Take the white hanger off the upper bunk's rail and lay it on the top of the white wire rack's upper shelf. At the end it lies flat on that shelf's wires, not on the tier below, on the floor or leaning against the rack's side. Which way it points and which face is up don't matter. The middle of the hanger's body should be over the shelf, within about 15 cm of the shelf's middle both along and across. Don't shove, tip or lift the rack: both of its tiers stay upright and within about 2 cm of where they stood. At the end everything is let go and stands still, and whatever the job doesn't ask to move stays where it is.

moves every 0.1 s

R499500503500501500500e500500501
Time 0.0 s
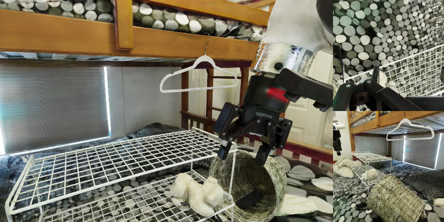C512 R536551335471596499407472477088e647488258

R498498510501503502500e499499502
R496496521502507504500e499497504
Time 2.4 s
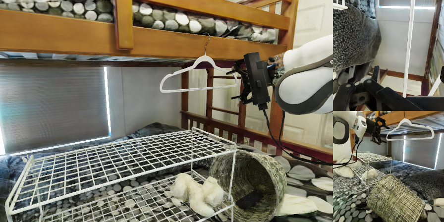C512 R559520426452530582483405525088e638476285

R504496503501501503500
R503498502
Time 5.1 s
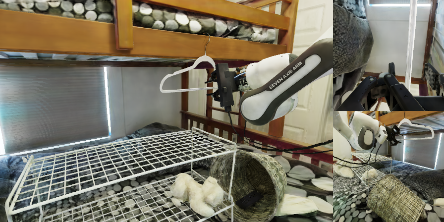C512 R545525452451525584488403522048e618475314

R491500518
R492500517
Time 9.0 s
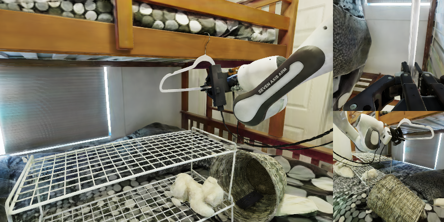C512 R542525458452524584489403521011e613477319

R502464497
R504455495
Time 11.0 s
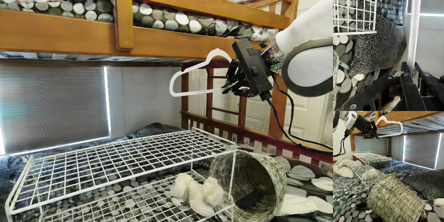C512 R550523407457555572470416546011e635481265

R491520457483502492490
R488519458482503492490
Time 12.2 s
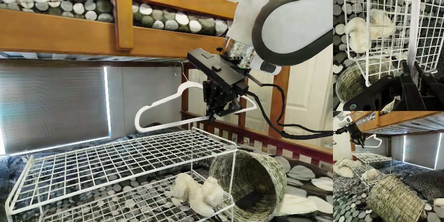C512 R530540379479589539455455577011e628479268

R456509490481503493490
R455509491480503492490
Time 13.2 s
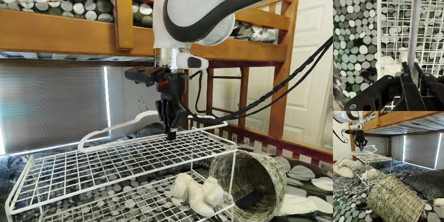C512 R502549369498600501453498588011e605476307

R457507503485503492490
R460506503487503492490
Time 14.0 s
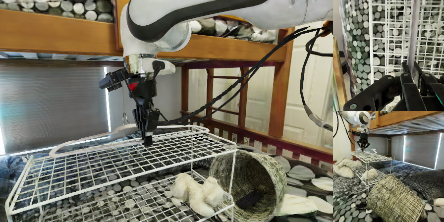C512 R487552368506598482454519587011e590486328

R486502503497502495490
R486503503497502495490
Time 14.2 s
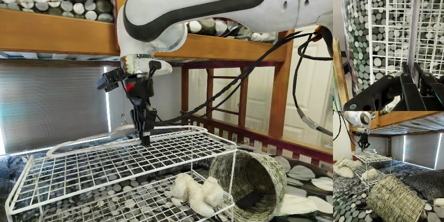C512 R486552368507598480454521587011e588488330

R488503503497502496490
R491503503498502496490
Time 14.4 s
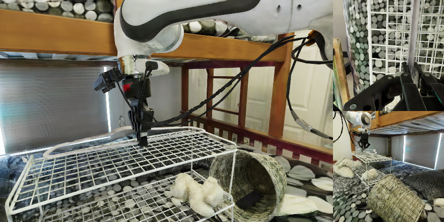C512 R484553367508597479455522586011e586490332

R494502504499502497490
R496501504500502497490
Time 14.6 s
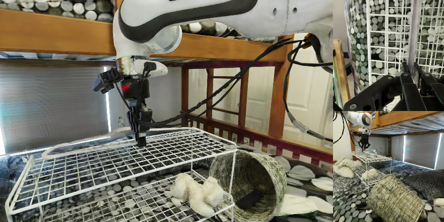C512 R484553368507597478455523586011e585491332

R498500503501502497490
R499500503501502497490
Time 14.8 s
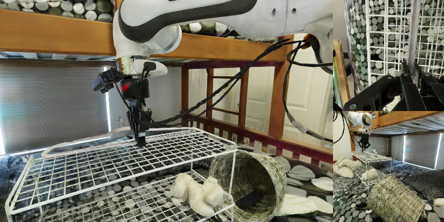C512 R483553368508597478455523586011e585491333

R499501503501502496490
R499501503501502497490
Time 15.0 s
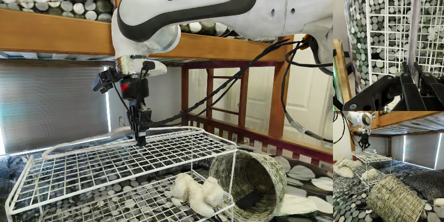C512 R483553368509597478456523587011e584492333

R498502503
R499502503
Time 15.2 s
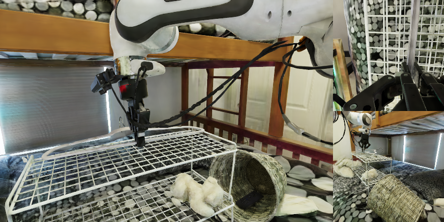C512 R483553368510597478457524587011e583493333

R500500502
hold
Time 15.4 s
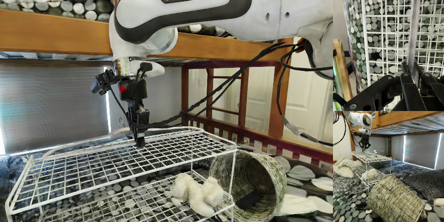C512 R483553369510597478457524587011e583493334

hold
hold
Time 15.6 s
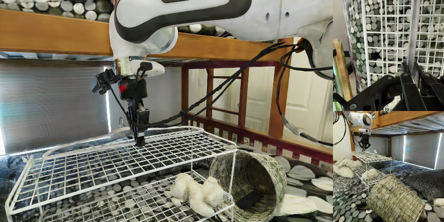C512 R483553369510597478458524587011e583493334

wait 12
R502501500
R502501500
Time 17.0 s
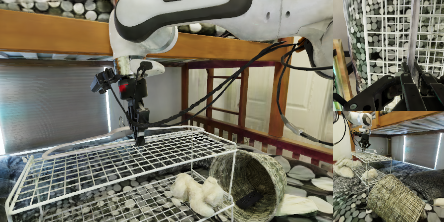C512 R483553368510597479457524587011e583493333

hold
hold
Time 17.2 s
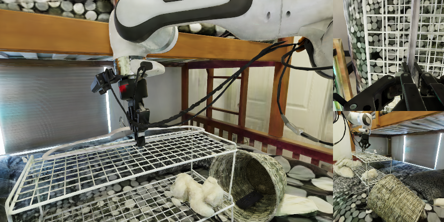C512 R483553368510597479457524587011e583493333

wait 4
R499503501499499501490
R499506501
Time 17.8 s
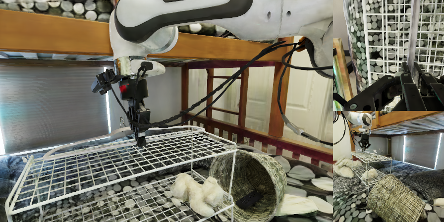C512 R484553368511597479458524587011e583493333

R499509501
R498510502499498501490
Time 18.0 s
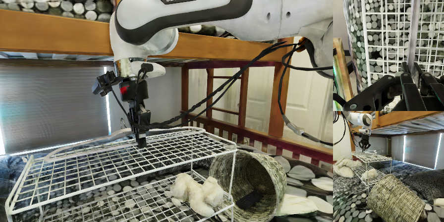C512 R484554369511597479458524587011e583493333

R497510501
R497510502499497501490
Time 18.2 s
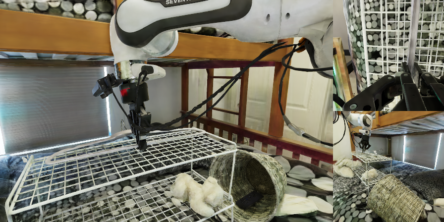C512 R484556369511597478458524587011e583493333

R496511502499497501490
R496511502
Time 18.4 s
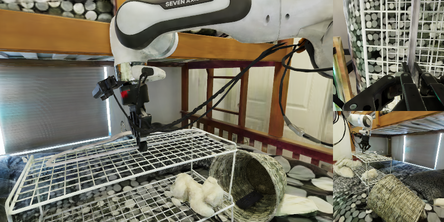C512 R484557369512597478457525587011e583493333

R495511502
R495509502
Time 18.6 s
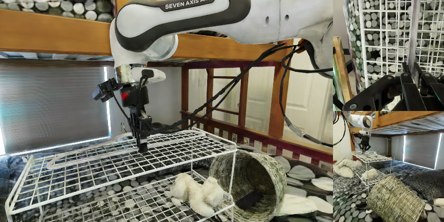C512 R484558369512597478457525587011e583493333

R495507502
R494504502
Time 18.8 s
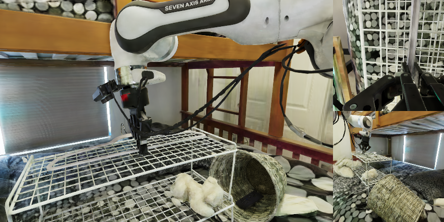C512 R485559369512597478457525587011e583493333

R494503502
R494503502
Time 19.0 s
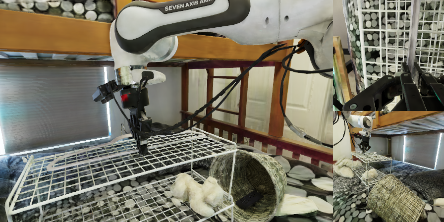C512 R484559369512597478457525587011e583493333

R494503502
R495503501
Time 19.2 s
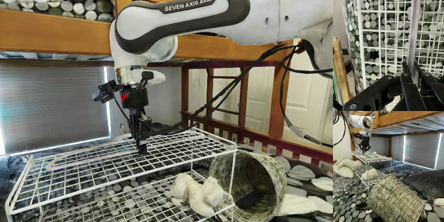C512 R484559369511597478456524586011e583493334

R496502501
R497502501
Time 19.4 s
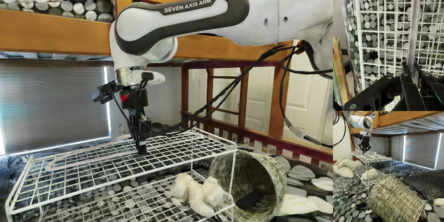C512 R484559369511597478455525586011e583493334

R498500500
hold
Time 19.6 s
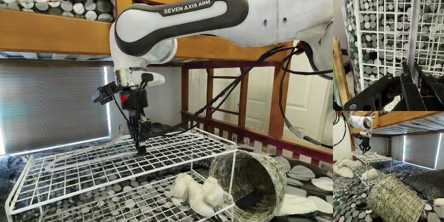C512 R483560369511597478455525586011e583493334

R499498500
R499498500
R499498500
R499498500
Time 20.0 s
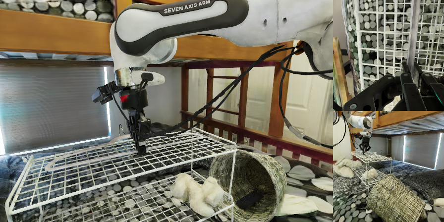C512 R483560369511597478455524586011e583493334

hold
hold
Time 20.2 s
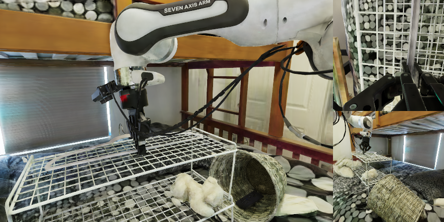C512 R483559369511597478455524586011e583493334

hold
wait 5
R501498499500500500537
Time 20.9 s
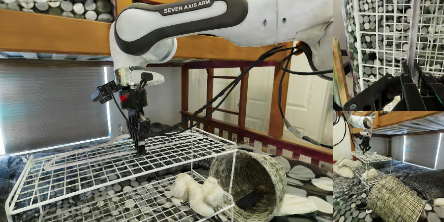C512 R483559369511597478455524586011e583493334

R501497499500500500537
R501495500500500500536
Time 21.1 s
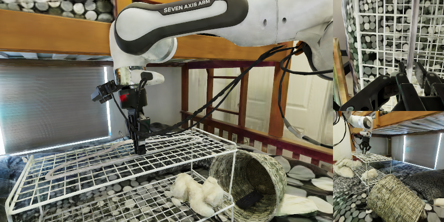C512 R483559369510597478455524586026e583493334

R502494500500501500527
R502492500500501499517
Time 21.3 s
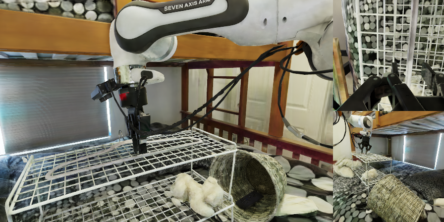C512 R483558369510597478455524586045e583493334

R502490499500500499508
R502483498
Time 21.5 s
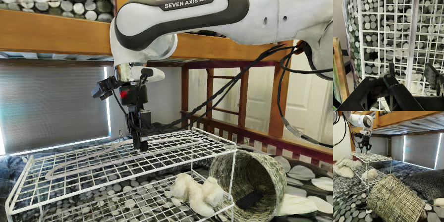C512 R483556369510597478455524586049e583493334

R501478498501500500500
R503469493505501503500
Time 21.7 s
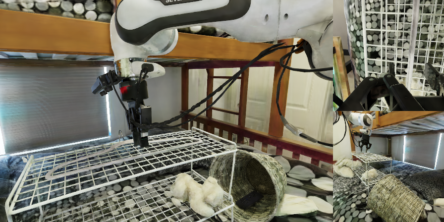C512 R483553369510597478455524586049e583493334

R505462488509501505500
R510461482514501506500
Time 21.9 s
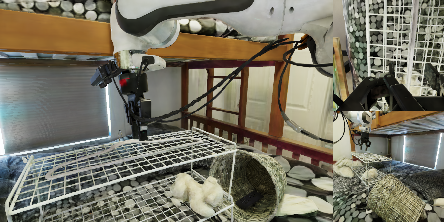C512 R483548369507598481454520586049e584491332

R513464478517502508500
R516474479517503507500
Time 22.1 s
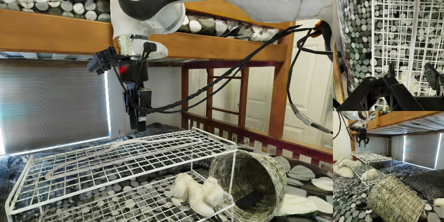C512 R482541366503599488452512587049e588487326

R519484482515504505500
R518496489510504503500
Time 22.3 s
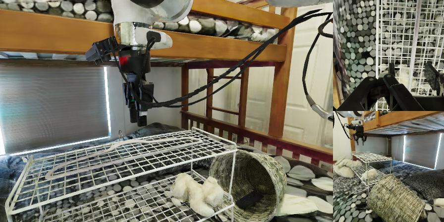C512 R483537362501600495452504587049e592483321

R515504496506504502500
R512509501503504501500
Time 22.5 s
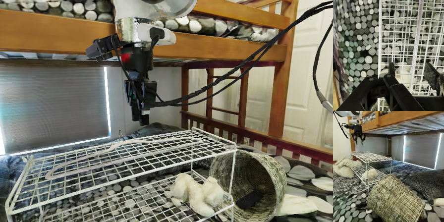C512 R485536361500600498452502588049e594481318

R509510503502504501500
R507508502501504501500
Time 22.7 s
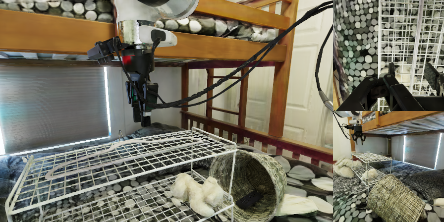C512 R485537362500600499452501588049e594481318

R506506501501504501500
R506504499501503501500
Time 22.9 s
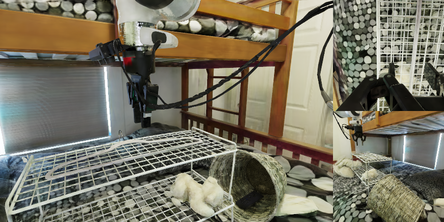C512 R486537362499600499454500589049e595480317

R506503498
R504503498
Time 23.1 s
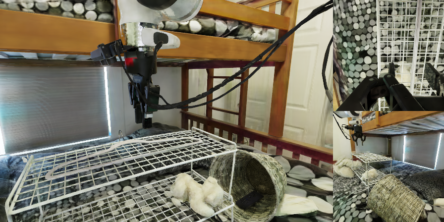C512 R486538362499600500455500589049e596480316

R503502499
hold
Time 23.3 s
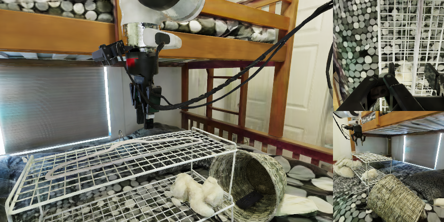C512 R487538362499600500455499589049e597479315

hold
R498500501
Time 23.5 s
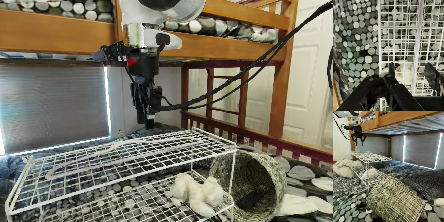C512 R487538362499600500455500589049e597479315

R497500500
R497500500
R497500500
R497500500
R497500500
R497500500
R497500500
R497500500
R497499500
R497499500
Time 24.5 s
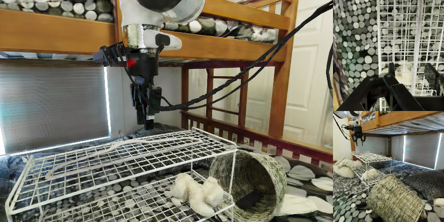C512 R487538362499600500455500589049e597479315

R498498499
hold
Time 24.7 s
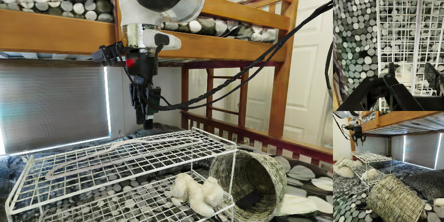C512 R487538362499600500455500589049e596479316

hold
hold
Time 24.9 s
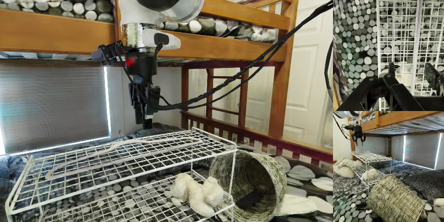C512 R486538362499600500455500589049e596480316

hold
R502500500
R502501500
R502501500
R502500500
R502500500
hold
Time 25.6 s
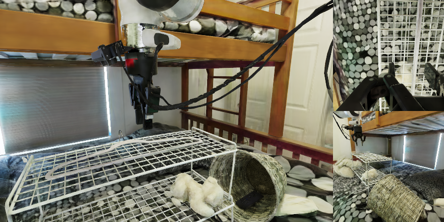C512 R487538362499600500455500589049e596480316

hold
hold
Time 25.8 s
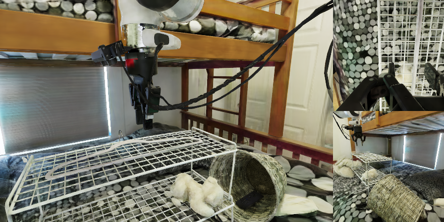C512 R487538362499600500455500589049e596480316

hold
hold
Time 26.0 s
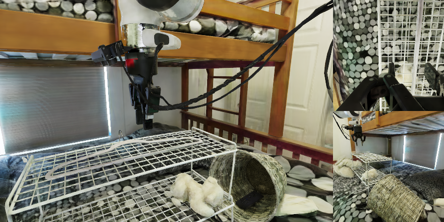C512 R487538362499600499455500589049e596480316

hold
hold
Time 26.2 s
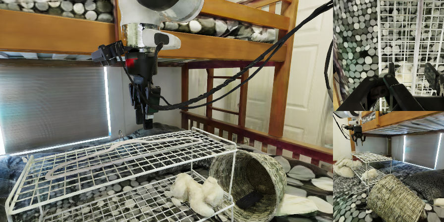C512 R487538362499600500455500589049e596480316

done
